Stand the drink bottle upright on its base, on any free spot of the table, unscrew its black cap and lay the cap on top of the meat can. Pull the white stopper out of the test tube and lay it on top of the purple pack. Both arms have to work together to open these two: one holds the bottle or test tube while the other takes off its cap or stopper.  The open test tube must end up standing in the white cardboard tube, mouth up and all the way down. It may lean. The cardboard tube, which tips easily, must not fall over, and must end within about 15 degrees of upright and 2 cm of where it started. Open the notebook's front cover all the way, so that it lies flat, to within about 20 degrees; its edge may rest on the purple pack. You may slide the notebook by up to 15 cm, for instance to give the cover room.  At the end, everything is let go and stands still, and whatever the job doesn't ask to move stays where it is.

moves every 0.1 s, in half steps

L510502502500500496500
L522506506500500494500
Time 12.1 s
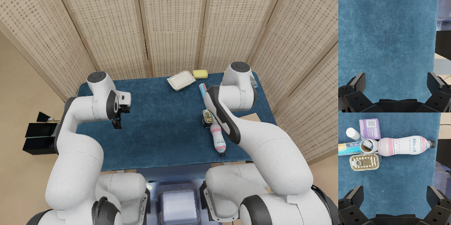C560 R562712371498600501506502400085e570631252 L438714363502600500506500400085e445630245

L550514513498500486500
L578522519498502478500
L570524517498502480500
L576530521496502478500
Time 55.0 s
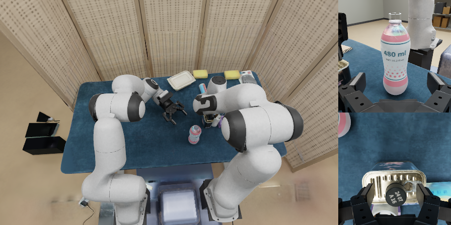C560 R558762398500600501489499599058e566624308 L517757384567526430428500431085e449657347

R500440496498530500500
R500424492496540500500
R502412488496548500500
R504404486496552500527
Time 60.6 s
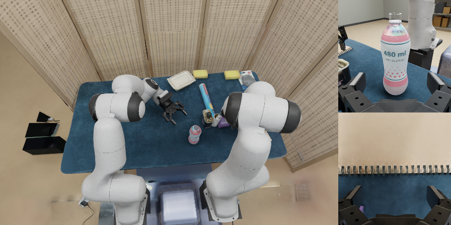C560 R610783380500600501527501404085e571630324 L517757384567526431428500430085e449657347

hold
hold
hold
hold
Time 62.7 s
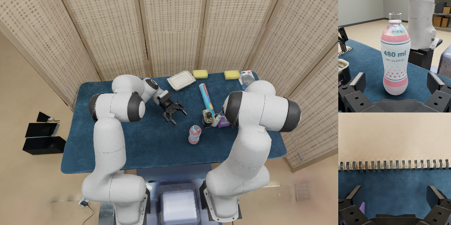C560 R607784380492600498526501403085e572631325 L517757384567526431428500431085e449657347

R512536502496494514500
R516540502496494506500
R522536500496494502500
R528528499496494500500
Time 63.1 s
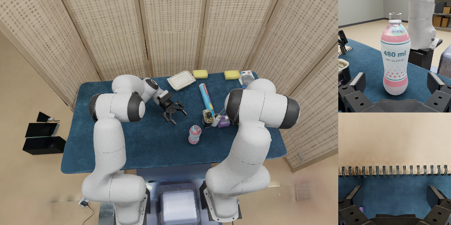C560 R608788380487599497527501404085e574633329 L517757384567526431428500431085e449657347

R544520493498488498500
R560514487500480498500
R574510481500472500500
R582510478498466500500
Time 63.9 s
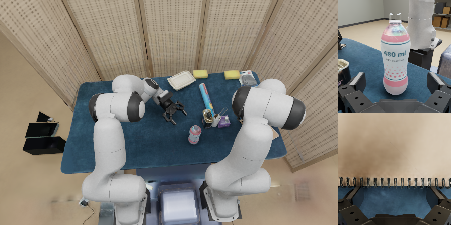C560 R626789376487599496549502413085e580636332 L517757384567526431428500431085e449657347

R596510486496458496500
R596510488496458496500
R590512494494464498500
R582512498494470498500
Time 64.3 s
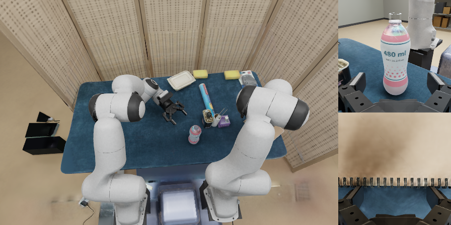C560 R637788375488599494563503422085e585637333 L517757384567526431428500431085e449657347

R562512499494478496500
R542512499494484496500
R524502494494488496500
R514490492496490498500
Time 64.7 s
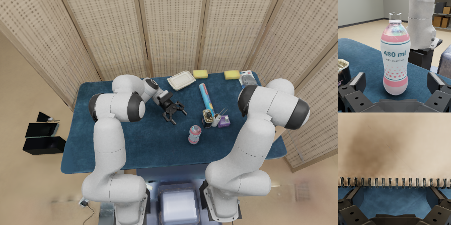C560 R641789376489599493566502425085e586639335 L517757384567526431428500431085e449657347

R512470500496496496500
R512450510496500494500
R515448538494508490500
R519452564492516486500
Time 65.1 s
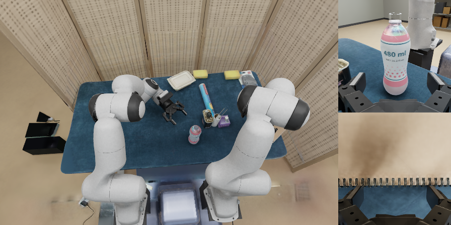C560 R642784379491599492565500424085e585638334 L517757384567526431428500431085e449657347

R519466566492516486500
R525482572490518484500
R533496573488520484500
R541506577486524482500
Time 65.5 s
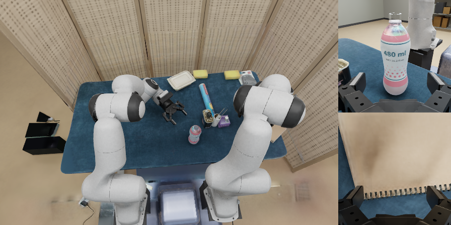C560 R642779392494600492556497417085e582639336 L517757384567526431428500430085e449657347

R546510583486524480500
R546514581486522480500
R545514573486520480500
R543512559486516482500
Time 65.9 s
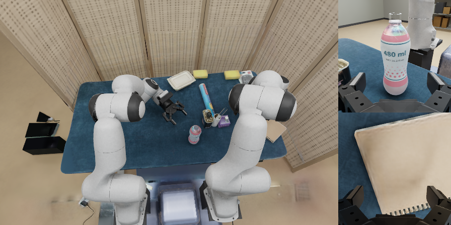C560 R645779404499599490546492411085e581644343 L517757384567526431428500430085e449657347

R541514547488514484500
R539514537488510486500
R537514529490508486500
R536512523490506488500
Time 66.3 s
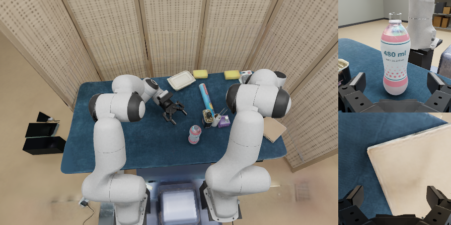C560 R647780410501599488540488409085e580649348 L517757384567526431428500431085e449657347

R532510519490506488500
R530508515490506488500
R528508511492504488500
R528512507492502490500
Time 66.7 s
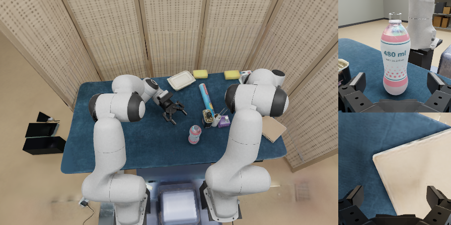C560 R648781413502599487537487408085e580651350 L517757384567526431428500431085e449657347

R526514504492500490500
R526512500492500490500
R524510498494500492500
R522506498494500492500
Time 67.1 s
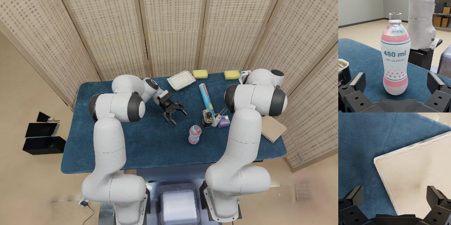C560 R648783414503599486536486408085e580653351 L517757384567526431428500431085e449657347

R522504498494500492500
R522502498494500492500
R522502496494500492500
R518504496494500494500
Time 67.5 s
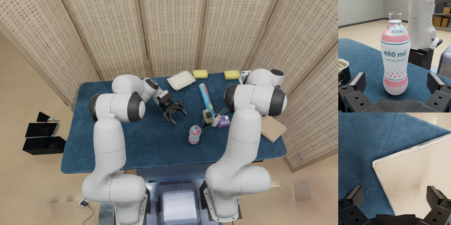C560 R650783414505599485536484408085e580653352 L517757384567526431428500431085e449657347

R512504498496500496500
R506502500
hold
hold
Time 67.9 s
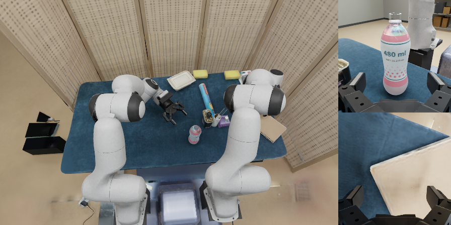C560 R651783414506598483536482408085e580655352 L517757384567526431428500431085e449657347

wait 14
R498498506500502500500
R500498512500506500500
R500498520500508500500
R502500526502510500500
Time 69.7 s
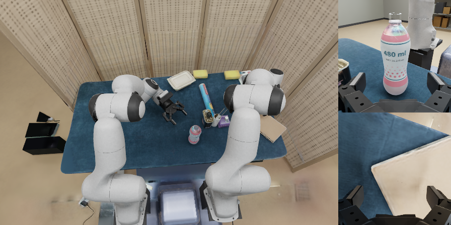C560 R651783414506598483533482407085e580655353 L517757384567526431428500430085e449657347

R500512518498508498500
R498526506494506498500
R500534498490504496500
R504536496486502494500
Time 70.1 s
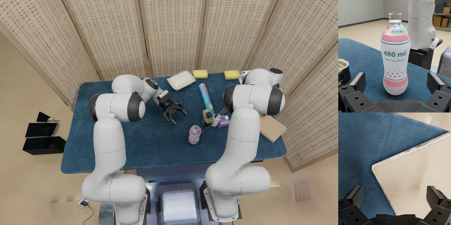C560 R650784414505598481530480407085e580656353 L517757384567526431428500430085e449657347

R508534496486500494500
R512530496484498492500
R514524496484498492500
R516518496482500490500
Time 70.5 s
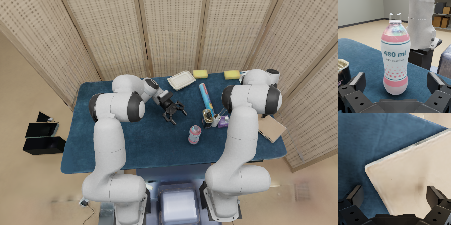C560 R650787412507596474530473409085e580659356 L517757384567526431428500430085e449657347

R516512494478500490500
R518510490474500488500
R518506490468498485500
R520502488462498483500
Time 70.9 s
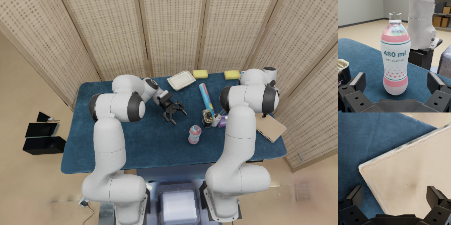C560 R651785410510592463529461412085e578662358 L517757384567526431428500430085e449657347

R518494492458498481500
R518486496456498481500
R518478502452498479500
R518472504450498479500
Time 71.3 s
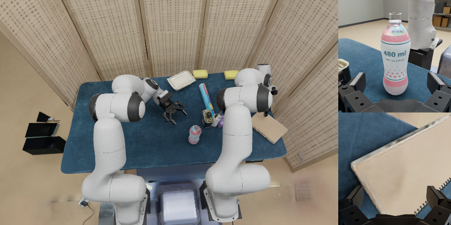C560 R651781407516581443526441423085e576669362 L517757384567526431428500430085e449657347

R520472508448496477500
R520476510448496477500
R520482512448496477500
R518490512450496479500
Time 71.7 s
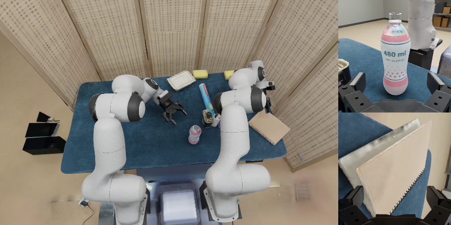C560 R651773406522562425519421441085e576680366 L517757384567526431428500430085e449657347

R520498510456496481500
R522506508462496485500
R524510504472496489500
R524512500478496492500
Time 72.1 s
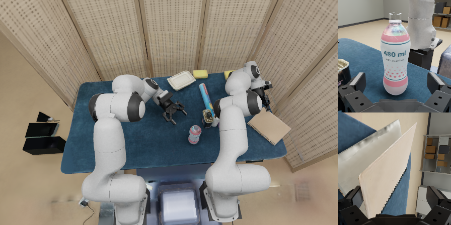C560 R652771405526545414513411457085e579693369 L517757384567526431428500430085e449657347

R520512502486494496500
R518510500492494500500
R516508496496494502500
R514506496498496504500
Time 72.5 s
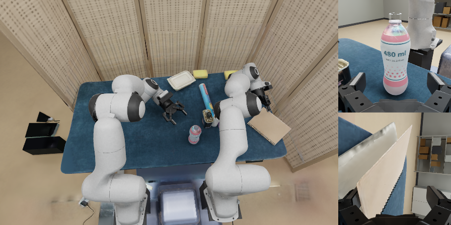C560 R654771404527541413510409460085e580697369 L517757384567526431428500430085e449657347

R512508496498496504500
R508510498498496504500
R508512498498496506500
R506512498498494506500
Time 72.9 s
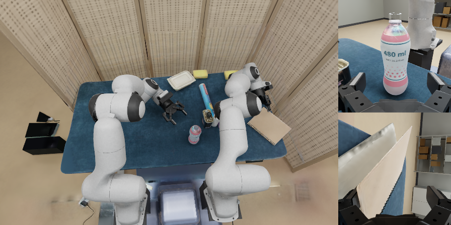C560 R654771404527541413510409461085e580697369 L517757384567526431428500430085e449657347

R506512498498494506500
R506512498498496504500
R506510500
R506508502
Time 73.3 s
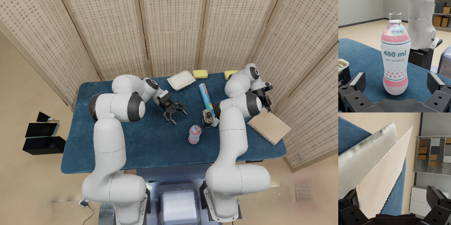C560 R654772403527540412512408462085e580697369 L517757384567526431428500430085e449657347

R506506504
R506504506
R504500504
R502500504
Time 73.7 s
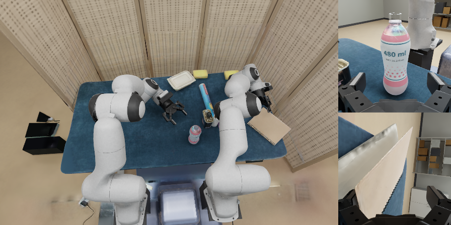C560 R655773403528540413513408462085e580698369 L517757384567526431428500430085e449657347

hold
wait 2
R506486520506504488493
R511472536512508476493
R497460530521512464484
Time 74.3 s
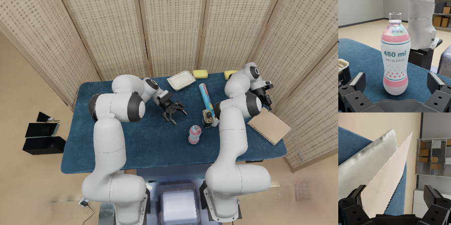C560 R656770406530541414507409459076e580697369 L517757384567526431428500430085e449657347

R476454514527518459489
R454456495531522455481
R438456483533526457489
R425460467535530459482
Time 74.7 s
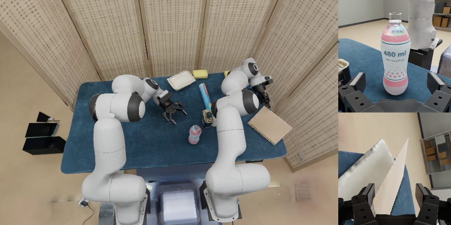C560 R655763409536544418483416448056e574691369 L517757384567526431428500430085e449657347

R419466454537532461491
R417474444537534463487
R417482436537536463495
R417490432537538465495
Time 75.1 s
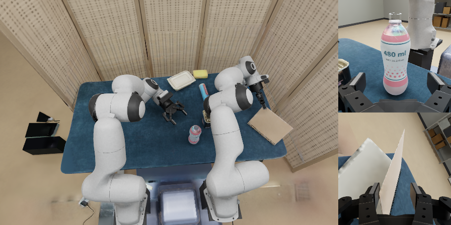C560 R647758406537548421460431439043e563679366 L517757384567526431428500430085e449657347

R417498432537538465500
R419504432535540465500
R419510434535542467500
R423516433533544467500
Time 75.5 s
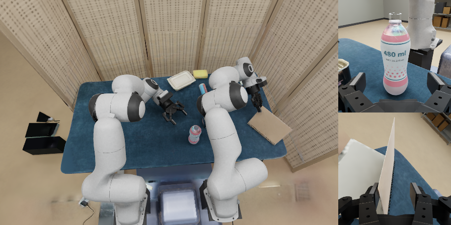C560 R639756400535553423438451439042e554671362 L517757384567526431428500430085e449657347

R427520433533544467500
R431526431531546467500
R433532431529548469500
R435538431527548469508
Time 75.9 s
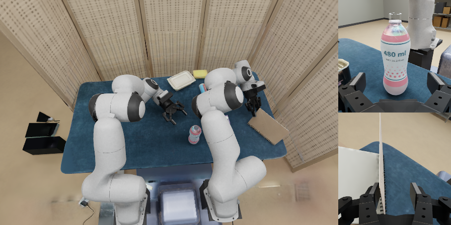C560 R632758393531556423420472447043e548667358 L517757384567526431428500430085e449657347

R439544433527550469508
R443548437525550468512
R445552439523552468506
R451556443519554470510
